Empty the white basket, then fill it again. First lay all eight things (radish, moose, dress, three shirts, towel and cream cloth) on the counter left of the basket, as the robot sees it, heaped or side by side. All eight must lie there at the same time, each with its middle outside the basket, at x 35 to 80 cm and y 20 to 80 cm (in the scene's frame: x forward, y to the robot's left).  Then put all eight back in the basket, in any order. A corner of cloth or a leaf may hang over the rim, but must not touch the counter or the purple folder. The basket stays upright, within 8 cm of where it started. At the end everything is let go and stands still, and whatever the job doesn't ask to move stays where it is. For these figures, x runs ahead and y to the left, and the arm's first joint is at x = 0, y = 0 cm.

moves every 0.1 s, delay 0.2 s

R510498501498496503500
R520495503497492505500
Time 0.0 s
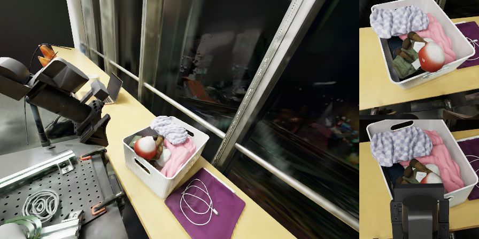C529 R457582336561568541557498418073

R532494505494486509500
R536500504491482513500
R522507503491483513500
R514510502491483514500
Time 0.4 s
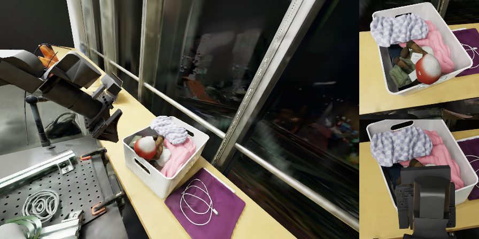C529 R466576337558569543561498421073

R507510500491483514500
R511507500491484513500
R508511497492488512500
R503514496493489511500
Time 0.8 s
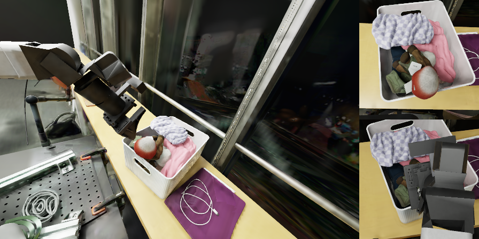C529 R477574339547575546572497431073

R499514496494491511500
R501512496495492509500
R502511497496493508500
R501512496497494508500
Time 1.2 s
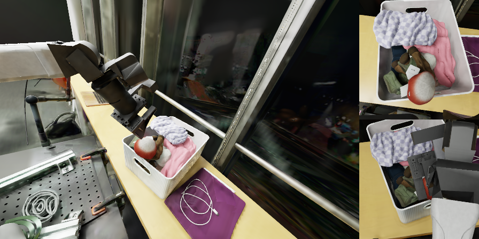C529 R481573340539579547579497438073

R501512497497495508500
R502512497497495508500
R502512497497495507500
R499514497497496507500
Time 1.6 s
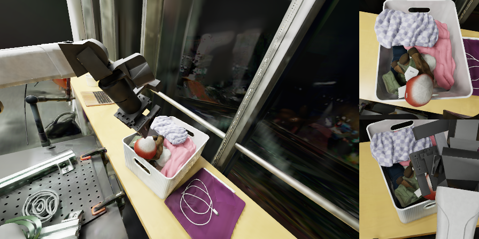C529 R484572340536580547582497443073

R495515496498498508500
R495514496498499507500
R497513497499499506500
R498512497499499506500
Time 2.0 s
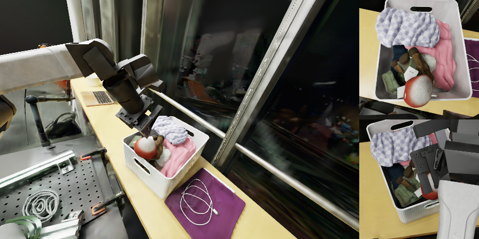C529 R485572340533581548583498445073

R499511498499500505500
R499508499499500504500
R499503500
hold
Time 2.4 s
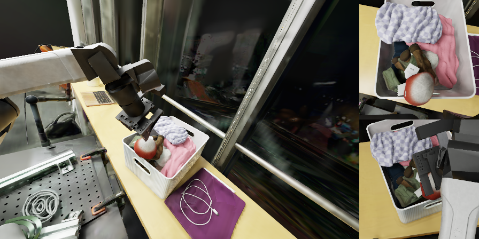C529 R484575339530583547584501445073

R500498501
hold
hold
hold
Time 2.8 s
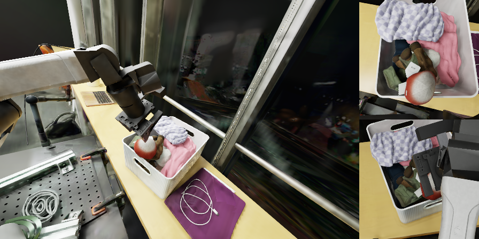C529 R484576339528584547584502445073

R505510507498500500500
R510521513497500501500
R513529516495500502500
R515535516494500503500
R513535515494501503500
R512530513494501501500
R511526511495502500500
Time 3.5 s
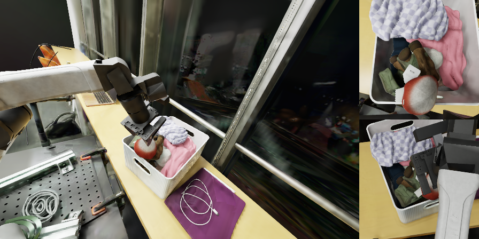C529 R487584342524587544585504447073

R510527511495502500500
R508524509496502500500
R507520506496502500500
R505513504497502500460
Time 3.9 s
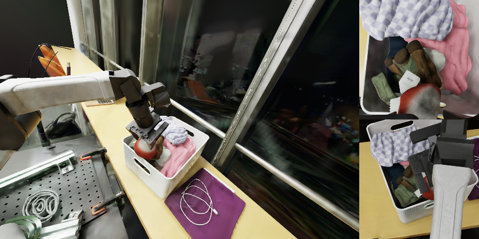C529 R489590345523588541585503447073

R504509503498502499460
R503507503498502500460
R503507502498502499460
R503506502498502499460
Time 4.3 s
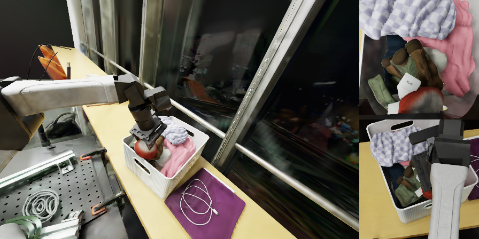C529 R490593346522589540585503447050

R503506502498502499460
R501494502501501498490
R500482500504501497490
R498463498509501494490
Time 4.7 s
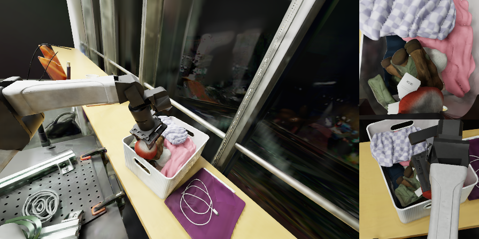C529 R490593346523589539584502446050

R495444498514501491490
R493433499517500488490
R493425497519500487490
R495438498515500488490
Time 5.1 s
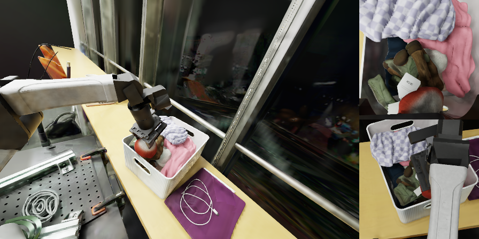C529 R489590347524588542584503446050

R496458499511499492490
R496476501507499496490
R496484501505499498490
R496485500504499498490
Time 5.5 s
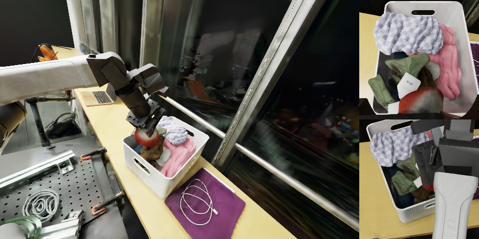C529 R489577346532580550584501445050

R496485499504499498490
R497486499504499498490
R497486498503500498490
R498487498502500498490
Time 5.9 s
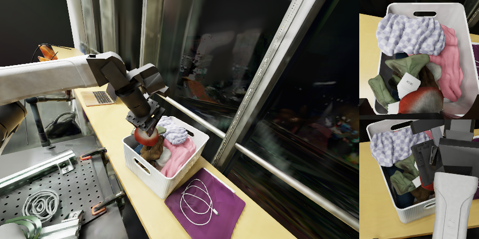C529 R488577347532579552584502446050

R498491499
R498497499
R497503499
R498505499
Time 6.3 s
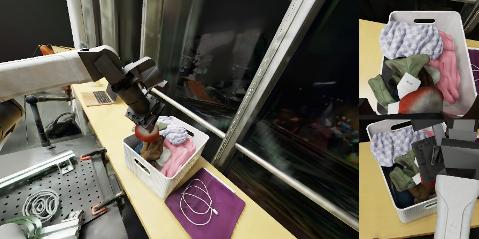C529 R488572347534576555584501446050

R499506499
R499505499
R500505500
R501504500
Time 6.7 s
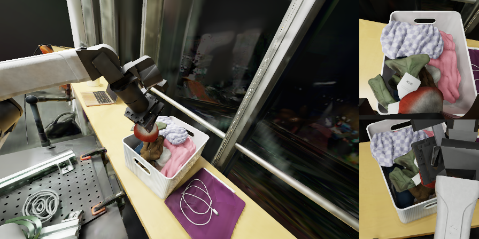C529 R488572346534577554584501446050

R501504500
R501504500
R501503500
R493496510501499499490
R484488520502497498490
R485488519502497498490
R479484526503496497490
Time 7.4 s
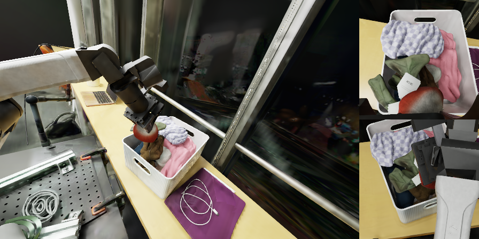C529 R487572347533577554584502446050

R475480528503497496490
R471477531504497495490
R478480524503497495490
R479486525502498496490
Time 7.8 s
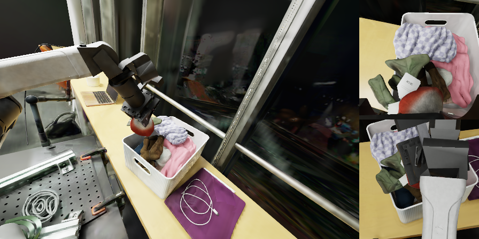C529 R481571355530577557586504450050

R480492527501498497490
R478495532501498497490
R483495526501498497490
R481496528503498496490
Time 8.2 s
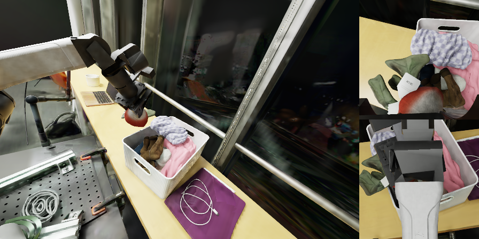C529 R473568363528576559589503454050

R481496529504499495490
R479497533506499494490
R485492528506499493490
R484489531508498493490
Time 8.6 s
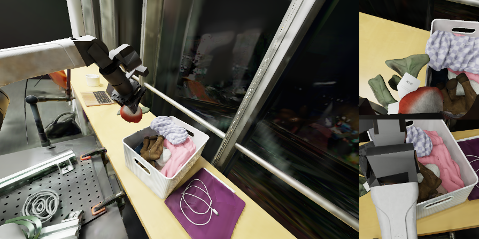C529 R465571372525577559590504457050

R484488532510499492490
R480490535510499493490
R486490528509499493490
R484489533510498493490
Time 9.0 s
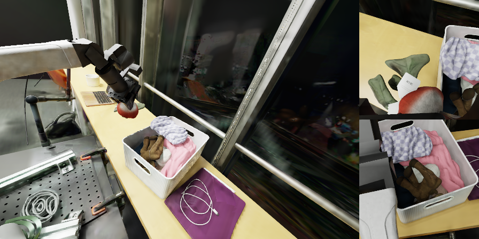C529 R458572381524574563592503461050

R483490534510498493490
R479491537510498493490
R485489530509499494490
R482489531510498494490
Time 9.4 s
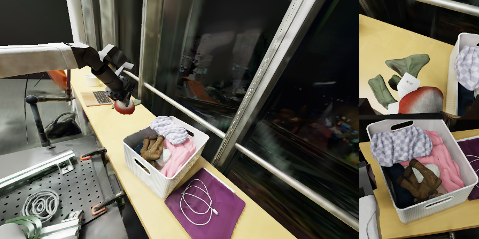C529 R451574390524570568593503465050

R482490532510499495490
R479493536511498495490
R484492529509499495490
R481495531510498495490
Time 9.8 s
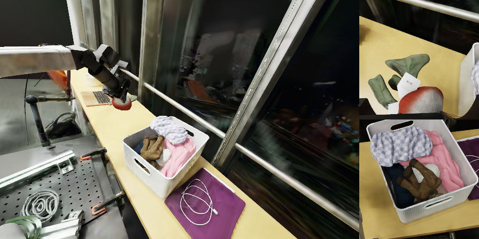C529 R444574400522565572595502468050

R481498533510498495490
R478502537510498496490
R483498530509499496490
R482500533510498496490
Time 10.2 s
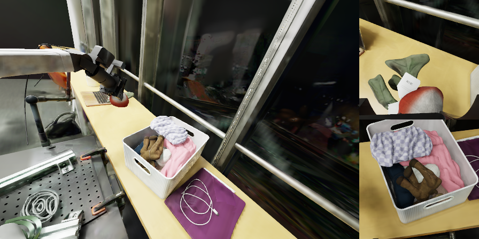C529 R437576408521561577596502472050

R482508535509498497490
R478515538508498497490
R484513532507499497490
R481516533507498497490
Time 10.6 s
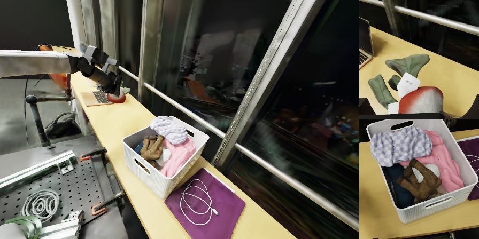C529 R430576416519554582597502476050

R481518533508498498490
R478520538509497497490
R484517531507498498490
R481519531507498498490
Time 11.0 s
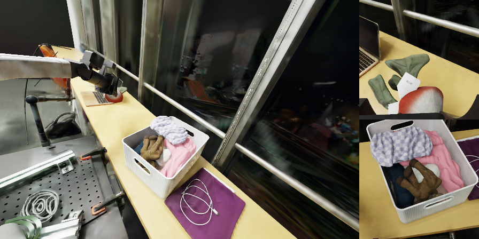C529 R423580425517549585598501480050

R480519531508498498490
R477522534510497498490
R482520528508498498490
R480523528507498498490
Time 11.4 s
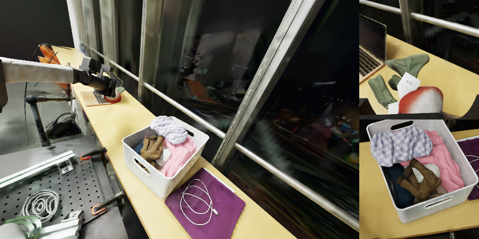C529 R417586433514545588599501483050

R480522529508498498490
R478524533510497498490
R482521526508498498490
R480524525508498499490
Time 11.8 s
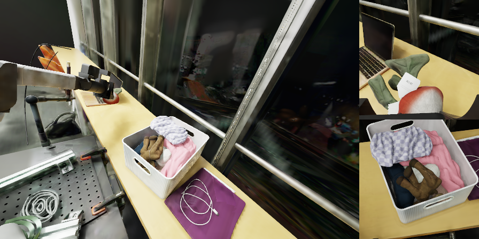C529 R410593440511540591599501487050

R479524526508498499490
R477525530510497499490
R480521524508498499490
R479521524508497499490
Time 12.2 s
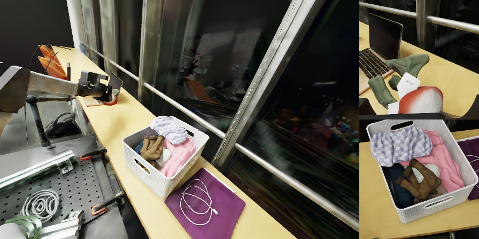C529 R404600447508535593600501491050

R478518527510497499490
R476518531512497499490
R480512526510498499490
R481513524509498499490
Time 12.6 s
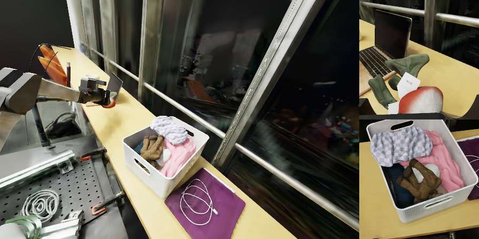C529 R398610453505531595600501495050

R484510525510498499490
R490501523511499499490
R492506519509500499490
R492510515507500499490
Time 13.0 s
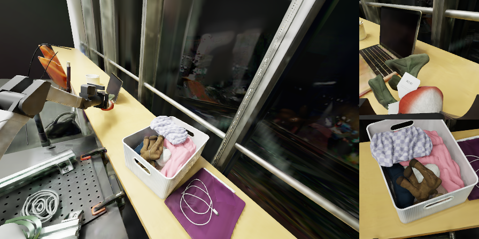C529 R393618459502528596600501498050

R493505513506500499490
R494508512505500499490
R494508511505500499490
R495507512505500499490
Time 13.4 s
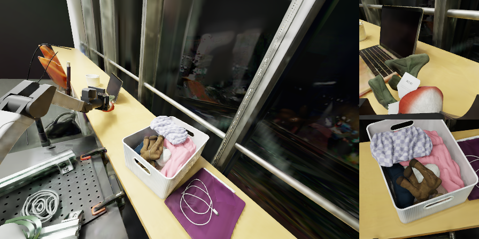C529 R392623462501525597600501499050

R495506509505500499490
R495505508504500499490
R495504508504500499490
R495505508504500499490
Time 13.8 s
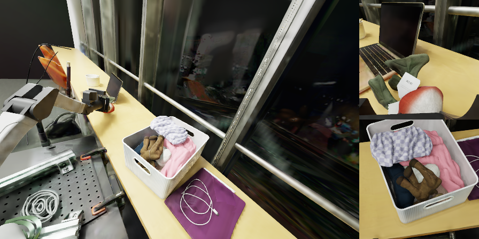C529 R392626464501525597600501499050

R495507508504500500490
R495510507503500500490
R495510506
R495509505
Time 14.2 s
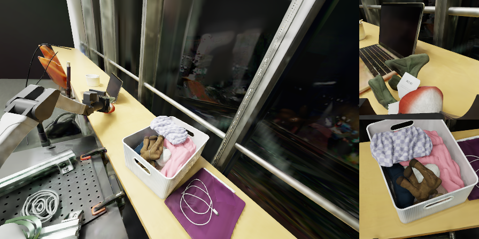C529 R392627465501523597600501499050

R495508503
R495507503
R495507503
R495507503
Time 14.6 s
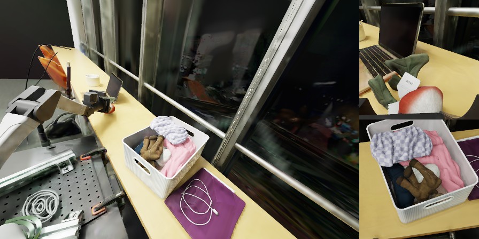C529 R392628466501522598600501499050

R496506502
R496506500
R497505499
R498504499
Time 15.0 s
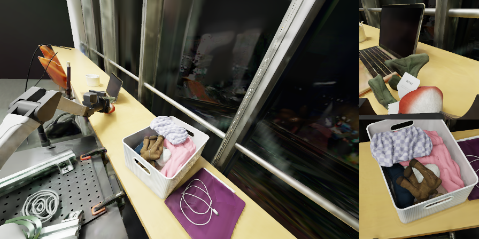C529 R391628466501520598600501499050

R499504499
R500504499
R500503499
R500503499
R500503499
R500503499
R500502499
R500502499
R500502499
R500502499
R500502499
R500502499
R500502499499500499524
R500502499499500499524
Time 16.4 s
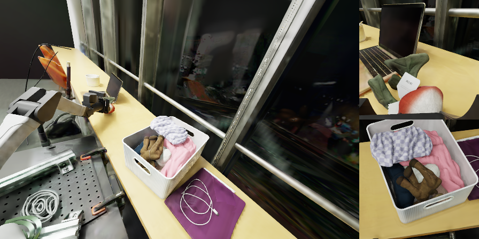C529 R391629467502520598600501498049

R500502499499500500523
hold
R502498501
R502497501
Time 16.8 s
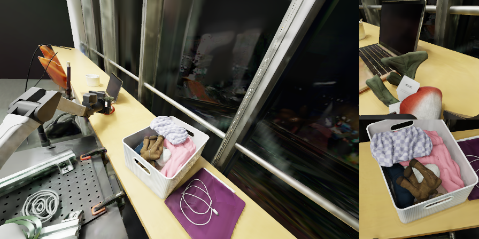C529 R390630466501522598600501498074

R502497501
R502497501
R502482501
R501467501
R509450492499501500500
R517429484499501500500
R515426487
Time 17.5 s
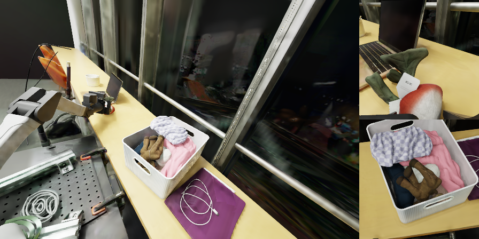C529 R390632465501525597600501498073

R523432482503501500500
R530453476500501500500
R534477466494501500500
R526487473494501500500
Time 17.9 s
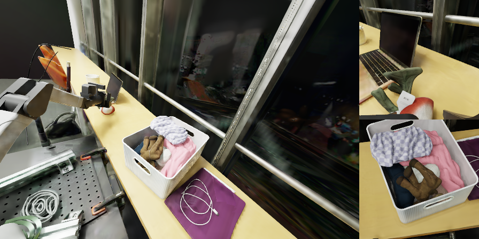C529 R394615462502525597600501497073

R525483473495500500493
R523474472496499500493
R525468466496499500500
R522464475
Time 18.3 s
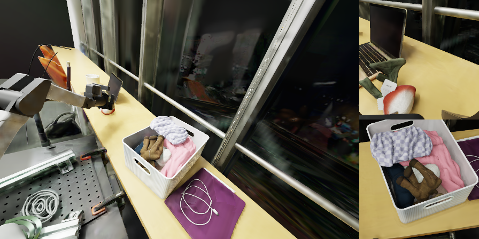C529 R403616453505534594600501495066

R525464474499500499500
R525469472497499499500
R526475464494499500500
R521478471496499500500
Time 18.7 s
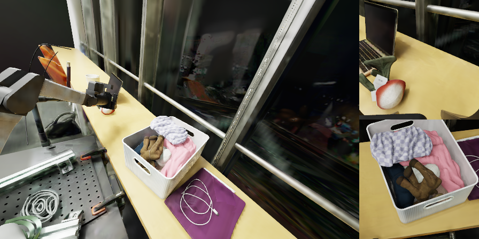C529 R411611446506538593600501494066

R522477470496500500495
R522476469496499500495
R524475463495499501500
R520476470497499500500
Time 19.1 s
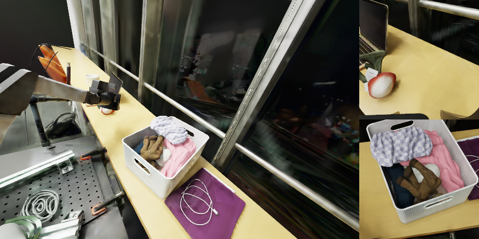C529 R419608438507543590600501492061

R522475470497500500500
R521476468496499500500
R523477463494499501500
R519477470496499500500
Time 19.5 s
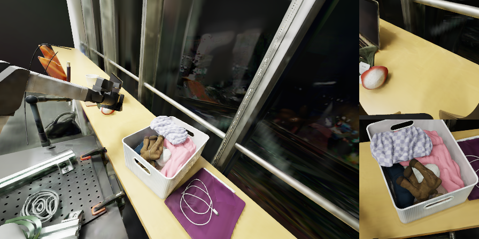C529 R427605430508548587600501491061

R521474470497499500496
R520471470497498499500
R524467467497498499500
R520464475
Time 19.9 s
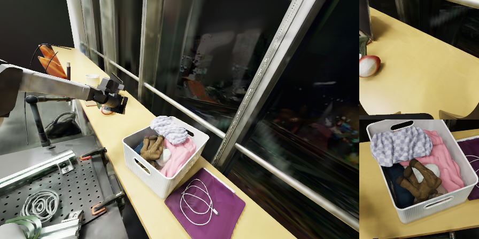C529 R434605420508556582599502489057

R521462474500499498500
R520463472499499499500
R523464468498499499500
R519467473
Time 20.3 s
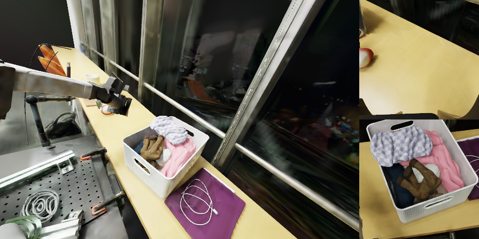C529 R442603412508561579599502488055

R520467471499499499496
R519467470498498499500
R523465467497498499500
R519471473
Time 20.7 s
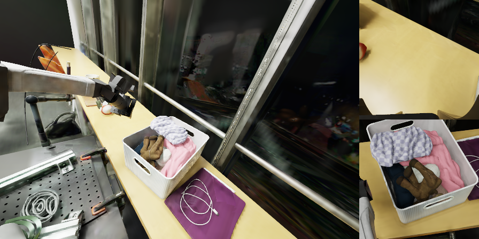C529 R450599404508565575599503487052

R519478471497499500500
R517484469495499501500
R521482466494499501500
R518486474496499501500
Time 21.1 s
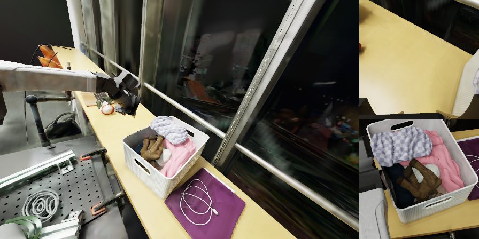C529 R458592396510568573599501486050

R519491472495499502496
R518495470493498503500
R523494466493498503500
R517493472495499502500
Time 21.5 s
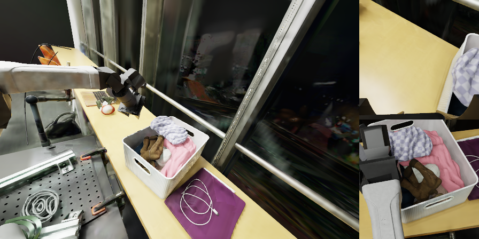C529 R465588388510571570599500485047

R516493469496499502500
R516492469497499502500
R522490468
R518492474499499501500
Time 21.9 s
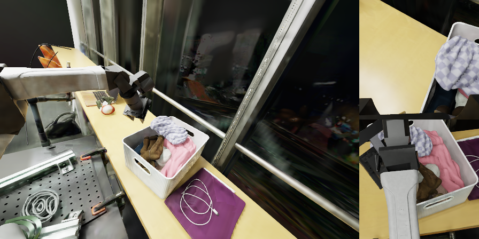C529 R473587379510575565599501483045

R518493472501499501496
R518493472504499500495
R522491470507498500500
R519491477507499499500
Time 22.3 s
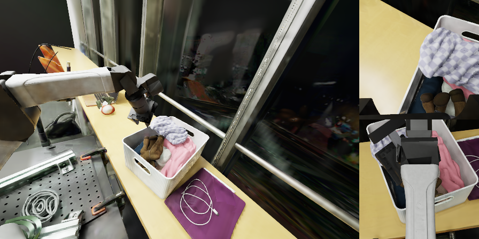C529 R481586370511576564598501482041

R521491476508499498500
R520490480510498498500
R520490481511498498500
R521491482510498497500
